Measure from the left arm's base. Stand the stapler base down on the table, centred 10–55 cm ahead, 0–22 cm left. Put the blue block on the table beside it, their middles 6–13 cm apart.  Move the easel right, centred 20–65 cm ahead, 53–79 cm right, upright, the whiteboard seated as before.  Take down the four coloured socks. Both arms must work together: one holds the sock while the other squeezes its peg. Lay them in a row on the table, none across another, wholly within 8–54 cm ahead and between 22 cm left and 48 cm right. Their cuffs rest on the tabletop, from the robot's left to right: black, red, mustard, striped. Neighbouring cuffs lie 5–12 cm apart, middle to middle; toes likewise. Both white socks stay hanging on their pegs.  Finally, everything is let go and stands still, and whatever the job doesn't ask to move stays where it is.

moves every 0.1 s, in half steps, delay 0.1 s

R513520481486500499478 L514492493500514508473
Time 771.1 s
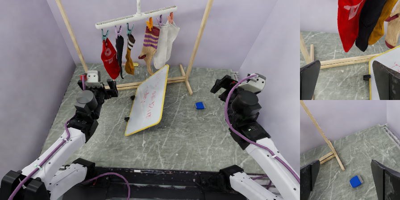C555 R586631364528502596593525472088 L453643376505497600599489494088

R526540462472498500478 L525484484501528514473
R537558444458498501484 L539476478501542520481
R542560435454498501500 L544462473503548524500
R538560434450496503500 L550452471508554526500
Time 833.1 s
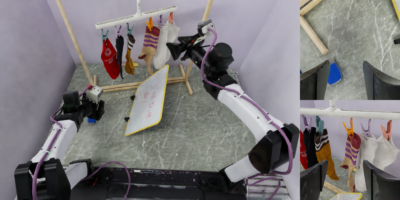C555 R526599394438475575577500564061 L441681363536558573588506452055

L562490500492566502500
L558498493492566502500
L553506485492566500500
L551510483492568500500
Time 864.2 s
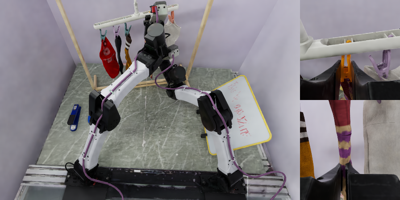C555 R505627421453443568582500557004 L500599426477477595597502524017

R498510504 L504510506
R498510504 L504508504
R500510504 L504508504
R500510504 L504510504
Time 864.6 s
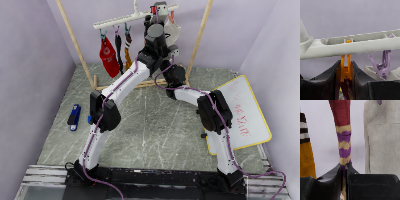C555 R504627421454443568582501557004 L500599426476476594597501525017

R500506502 L504508502
R500504500 L504508502
L504508502
L504508502
L504508502
L504508502
L504508502
L504508502
R500514500 L504508502
R500524500 L504508502
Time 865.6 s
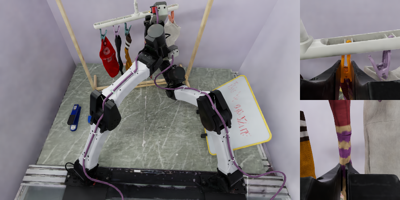C555 R504628422454443568583501556004 L500599426476476594597501525017

R506526494 L504508502
R509528487 L502506502
R522526473494500496497 L502506502
R530516462494500494497 L502504502
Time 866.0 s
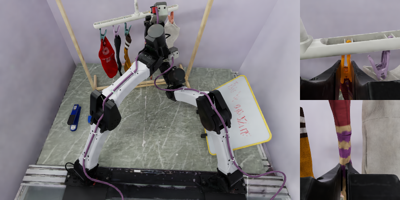C555 R505631421454444568583501556004 L500599426476476594597501525017

R535494456496500496497 L502504502
R539454452502500500497 L502504502
R537432454506498502497 L502504500
R534438458508498502497
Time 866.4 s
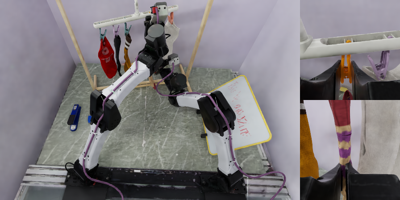C555 R507639416451452573583502556004 L500599426476477594597502525017

R528452466506498500497
R526468472
R527476476500498498497
R529474476
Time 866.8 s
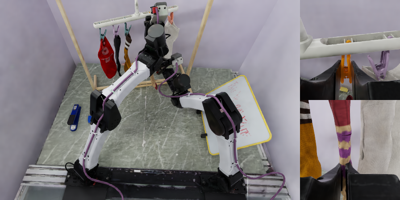C555 R509636413452451573583501556004 L500599426476477594597502525017

R529468476
R525466482
R521470487
R519472489
